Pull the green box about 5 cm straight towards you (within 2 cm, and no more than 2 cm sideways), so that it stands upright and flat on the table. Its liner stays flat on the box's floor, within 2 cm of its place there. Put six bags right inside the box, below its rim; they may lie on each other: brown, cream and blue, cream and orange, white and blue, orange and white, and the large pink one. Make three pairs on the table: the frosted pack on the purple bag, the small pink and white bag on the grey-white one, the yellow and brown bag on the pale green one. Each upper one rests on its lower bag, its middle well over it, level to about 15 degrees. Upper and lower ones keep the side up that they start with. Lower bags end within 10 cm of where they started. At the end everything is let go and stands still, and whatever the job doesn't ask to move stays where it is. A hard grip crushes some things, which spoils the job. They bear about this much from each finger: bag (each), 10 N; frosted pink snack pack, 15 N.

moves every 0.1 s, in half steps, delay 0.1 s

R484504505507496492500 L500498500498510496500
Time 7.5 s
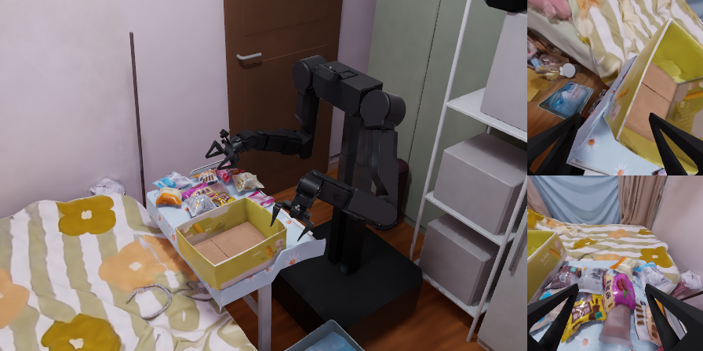C534 R449768664420534450447499585099e538782737 L519773563455582463413469538099e604758572

R467506509514492483500 L500494500496518491500
R429502520527488476500 L505488496491528483500
R404504531536486470500 L502480492484540479500
R389506538539484467495 L501476494482546478500e512418433
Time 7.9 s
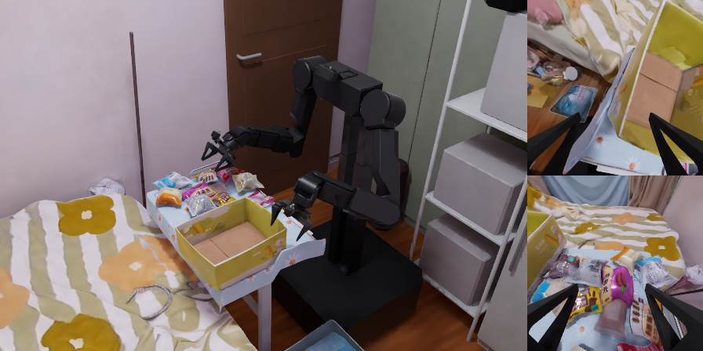C534 R441771665435557450437497578099e523777739 L519772563458585468420482558099e606752567

R389512541540484463495 L502476501485548478500e509410432
R389520541541486461494 L500470500481550477500
R394522537542484459500 L494480515489550480500
R402534532541482456500e368386494 L488492530492552482490
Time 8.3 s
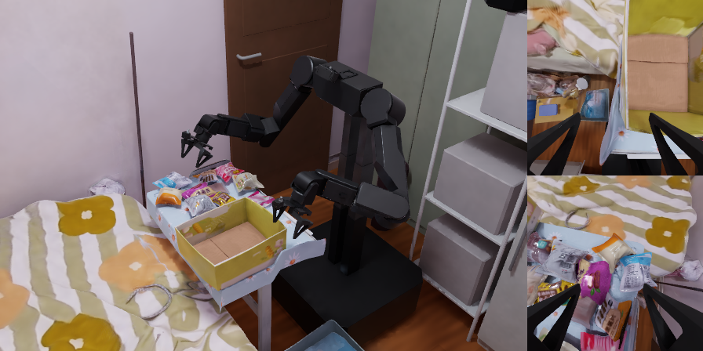C534 R422773672461584462425495566091e495761740 L519769565463589475446501584099e606738557

R401540536541486456500e375374482 L486494533494552483490e482434467
R419570541538490466500 L484494532494550483486e474426465
R442590529526494471500 L484490523489550482492
R482598524519498479500 L481500533495550481488
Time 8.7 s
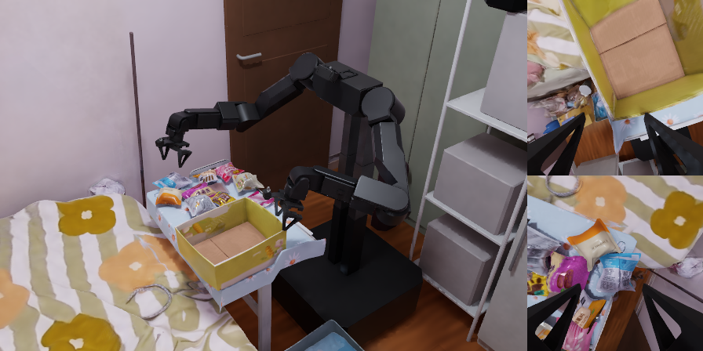C534 R404781677483596478418498557091e476744736 L515768574466593486485509598080e602728552

R500584512510504487500 L481506533496550479492
R508540493e496492495 L476502539498550483488e446444486
R509518492e493490501 L471498539498550483492e438436488
R504506500 L476496530492550482488
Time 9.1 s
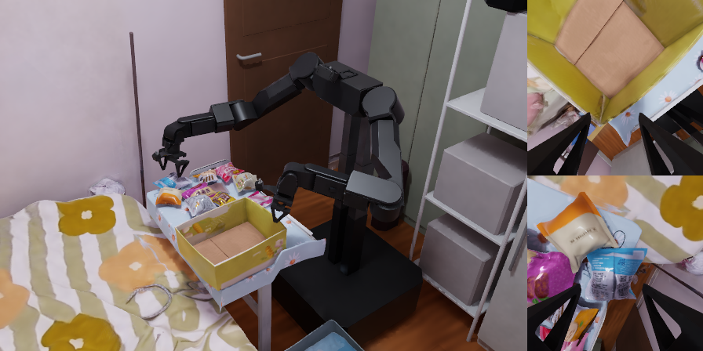C534 R406792677489598482418501557091e474741733 L513769582477597495527511596064e594720550

R499500506 L472504537496548482492
R496498507 L474506542497550480488e423454507
R497498505 L471502539496550482493e417440508
L470494524493548484490
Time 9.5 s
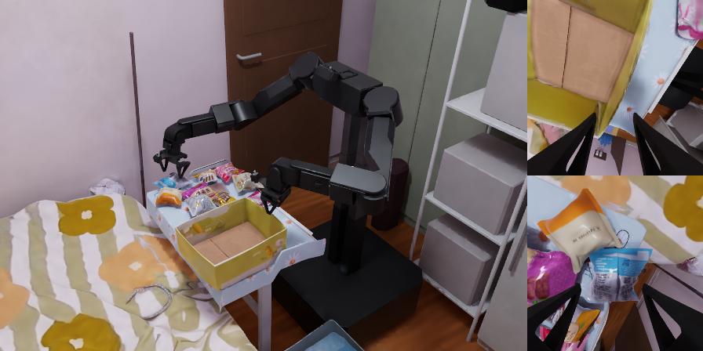C534 R405792678489598482418501557091e473740733 L509769591490599499563507577049e581712551

L474502529496542482493
Re493484508 L480506523496530486493
Re492484509 L482502515498518492500e450450515
R499500506 L491498504499506497500e471452507
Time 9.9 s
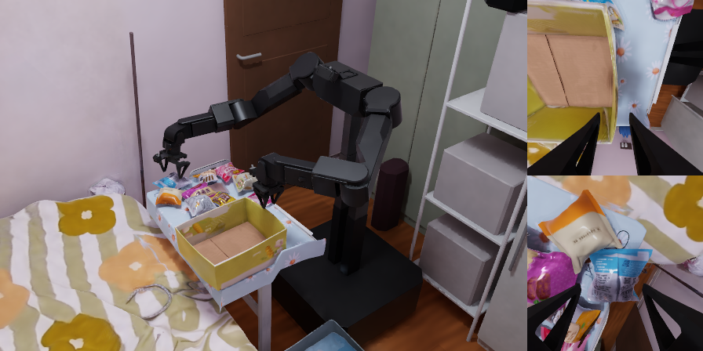C534 R405792678489598483418501557091e473739734 L506770598499600502580499559040e570705553

L493494489494502499500
R503500495 L496500500
R503502495 L496502500
R502500497 L496502502
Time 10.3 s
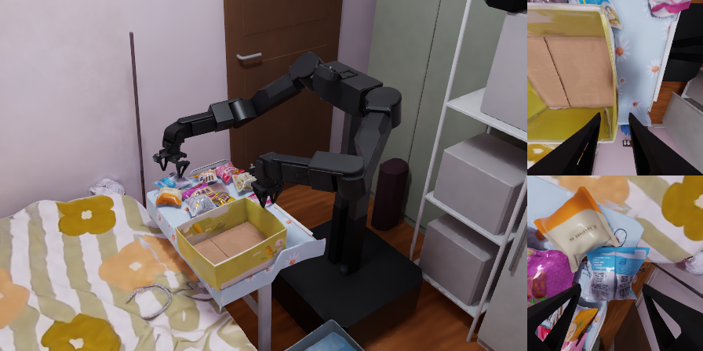C534 R405792679488598483418500558091e473738734 L505769596500600499581501558040e568701554

R502502497 L496502502
L496502502
hold
hold
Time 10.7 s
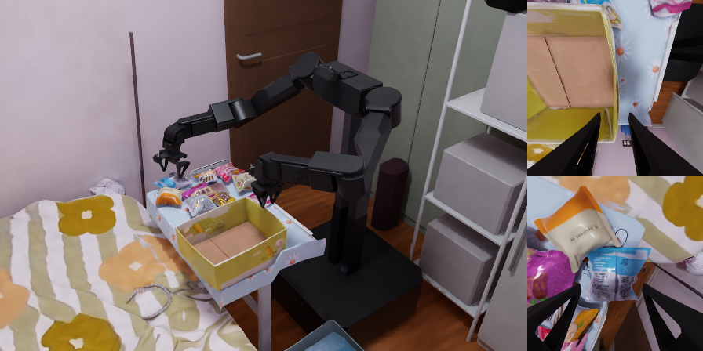C534 R405792678489598483418500557091e472738734 L505769596500600498581501558040e567701554

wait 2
R498514503 L501520507500500500491
R498530508500502500500 L501538514500500500491
R499546513 L505564519e480512511
R503554511503502499500 L509580521e476516514
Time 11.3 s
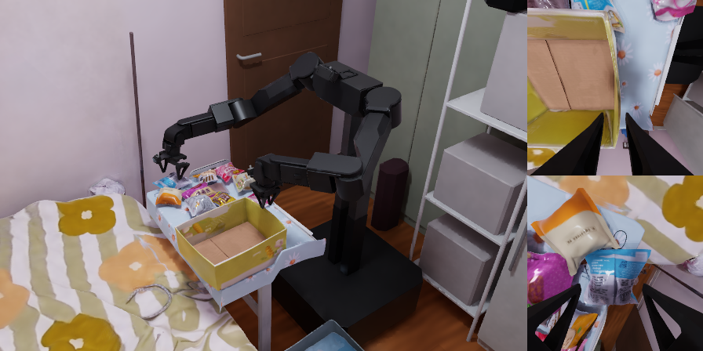C534 R404795679487597482419500559091e472738734 L504774599498600501581501559031e566703555

R507552508 L511566504496500495489
R509546500 L504548500501498498488
R512534495 L505528498500500500485
R512522495 L508516498499500497492e491490504
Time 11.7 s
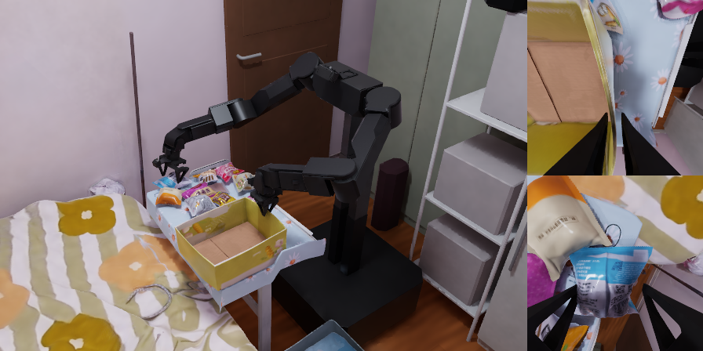C534 R403802681486597482420499560091e472738733 L504783599499600500581501559015e563705557

R507512495502500497490 L506508501499502497491e489482503
R507510495502500497490 L505500498497502498495
R508510493501498498489 L500496500
R507508492500498500494
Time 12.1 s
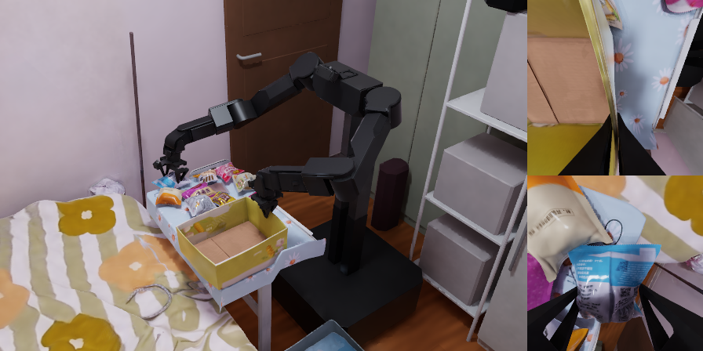C534 R403803681487598483420500560078e472739732 L505785599499600499580501559006e562704557

R506506494501498498490 L516498509
R503500495500498500493 L530498520
R503504499500500500490 L544498532501504498507e511490493
R502502501500500500494 L553500532e514492492
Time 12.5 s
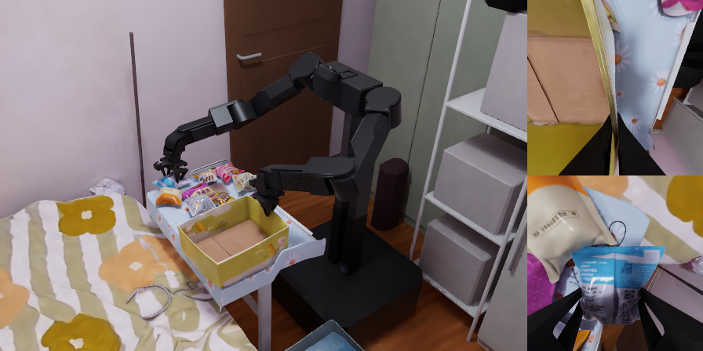C534 R404803680487598483420500559065e472739732 L508785602499600499580501561005e563704557

L550498526
L547498527
R495484497 L531500518
R490468497 L520502509
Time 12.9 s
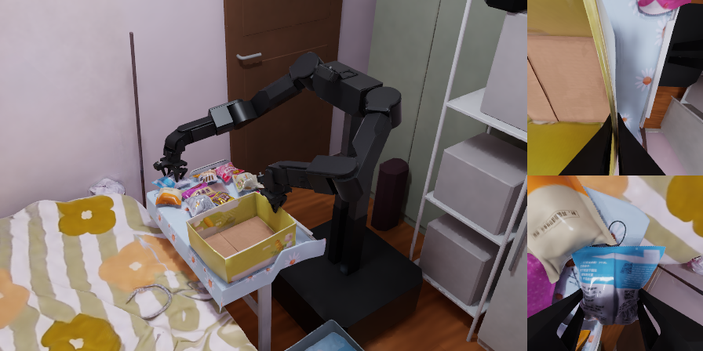C534 R404803680488598483420500559063e472739732 L514784606499600499580501559005e564703556

R489440496 L511504504e498488499
R488416493 L512504502e497486501
R484410488493500508500 L509500500
R481418501495502509500 L506498501
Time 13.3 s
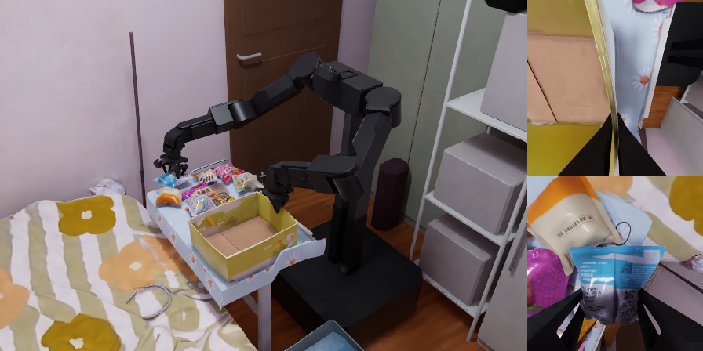C534 R405794679490598485419501558063e472738733 L515785606499600499581501559005e564702556

R486448504495502504500e491478520 L504498505
R488470500495500504500e492482514 L502498504
R490484510 L502500501
R494490506
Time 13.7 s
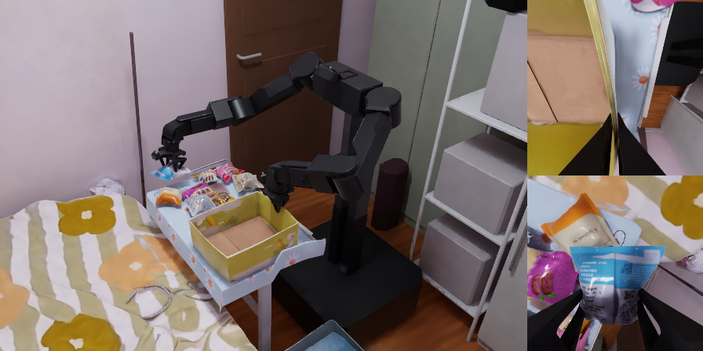C534 R404789678489598483419502559063e471736735 L515785607500600499581501559005e564702556

R494490506
R494490506
R494492506
R496494502
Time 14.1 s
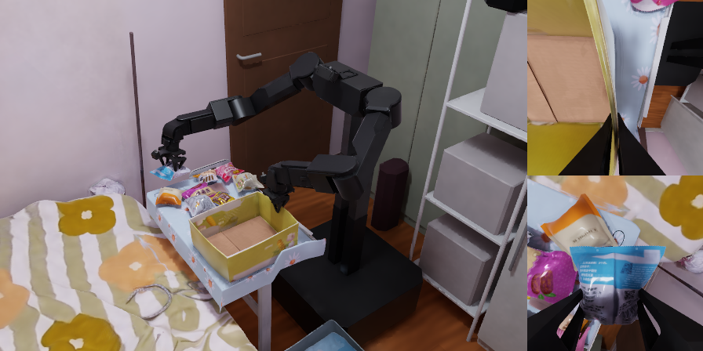C534 R404788679489598483419501559063e471736735 L515785607500600499581501559005e564702556

R497496501
R498496499
R497496501
hold
hold
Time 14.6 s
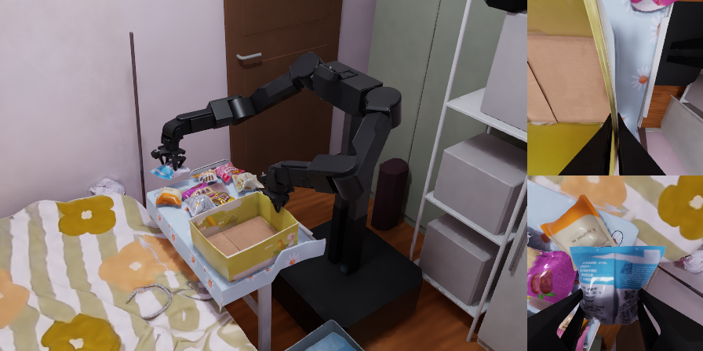C534 R404787679488598483419500559063e471736735 L515785607500600499581501559005e564702556

hold
hold
hold
R516494484500492500500 L500500500500500500524
R530484467500486500500 L500500500500500500524
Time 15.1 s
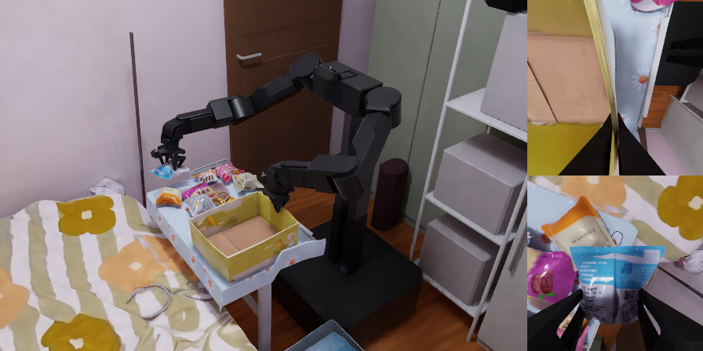C534 R404787679488598483419500558063e471736735 L516785607500600499581500559014e564702556

R555470432500474500500 L498498499501500503515
R577466408498464499500
R590464390498458499500e494496478 L495480493
R599464379498454499500e488488468 L491462488e502464497
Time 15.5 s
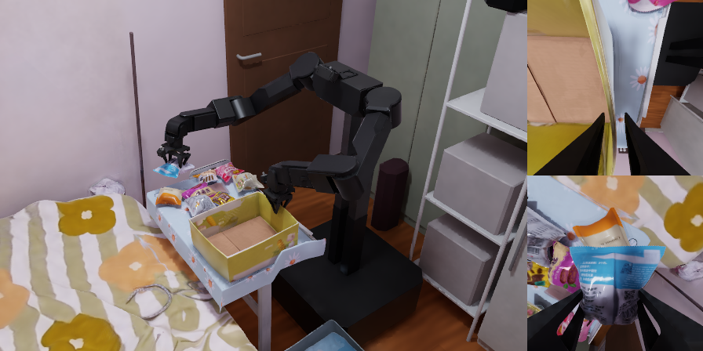C534 R416779666493598481409501541063e471735733 L516784607500600499581500558028e564700555

R593458389502454504500 L490432490e506444494
R588442382495458502500 L492414491
R593448380496456500500e471450446 L532430472503490506514
R591456388501454503500e471442438 L563446446509478512514
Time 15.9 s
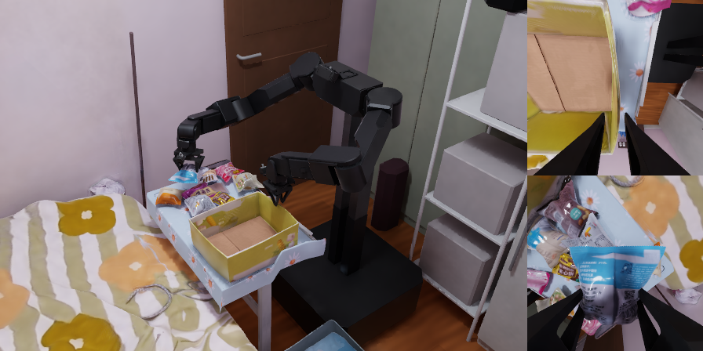C534 R433771646498598481401501513063e468731725 L517771604499600499580501560034e572692552

R592464391501456503500 L593466422513470514522
R599472386500458500500 L597474419512468516516
R606480383499456497500e494466402 L594476424512472516523
R597482385502456501500e499458396 L592476423512470516516
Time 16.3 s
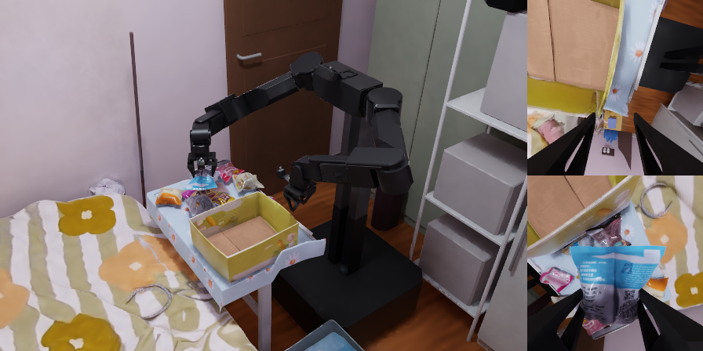C534 R450765625503598482401500484063e465723710 L537766588490599508564500576062e602688546

R591488388502460501500 L584478421507470516521
R593500389502462497500 L578480427507472516513
R589518396503464495500 L553484447505480512512
R581524401504468498500e534460384 L535486458502486508506
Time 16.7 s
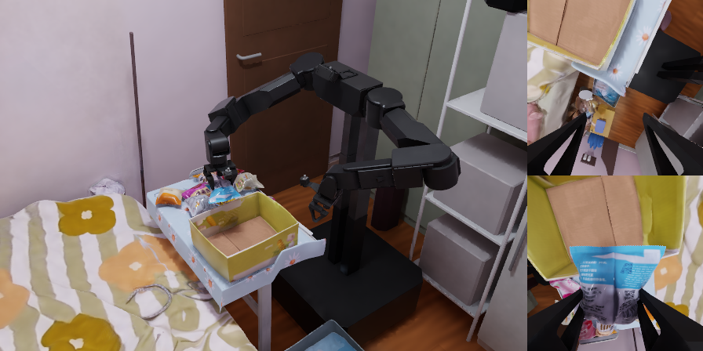C534 R469763604508598483411499454063e467717690 L554764574480597512548499588083e629686548

R552564433504482498500e531476414 L506490481500496504500
R521600466505490503500 L495492484
R504630493507500499500 L491492488
R502646508509504496500 L490494490
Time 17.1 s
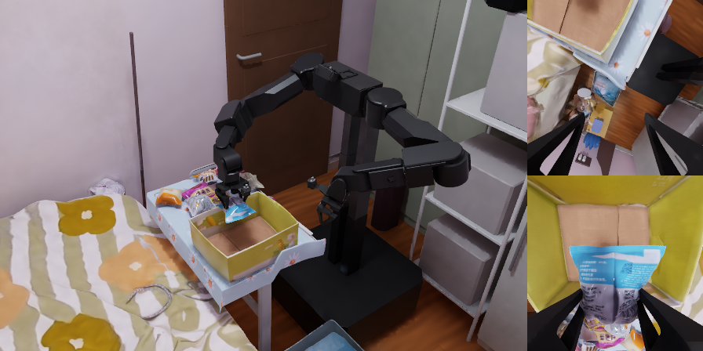C534 R476777593508598483417497445063e473716676 L556763574479597513548499588086e635685550

R506616506507504495500 L490494490
R511580501505502496500 L490494490
R507558499 L493496492
R506550501 L495498493
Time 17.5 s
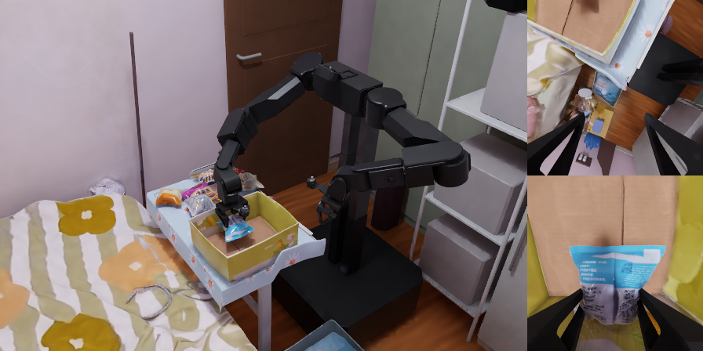C534 R475794594508598484416498445063e477722673 L555763573478597512547500588086e635685550

R511538501 L498500496
R513522501
R510510499
R510510499
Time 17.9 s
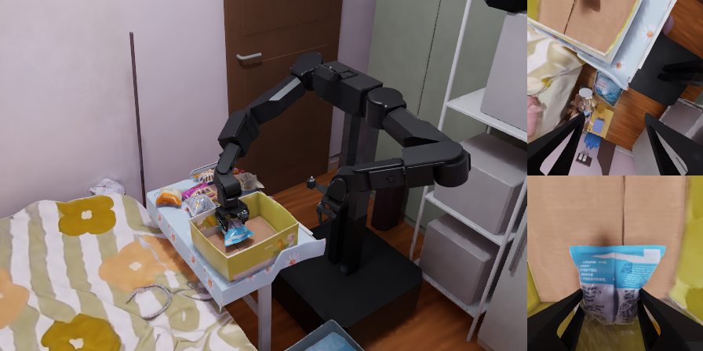C534 R475797594508599485416499446063e478723672 L555763572478597512547500588086e635685550

R508508498
R508510498
R510508499
R507506499
R504504500
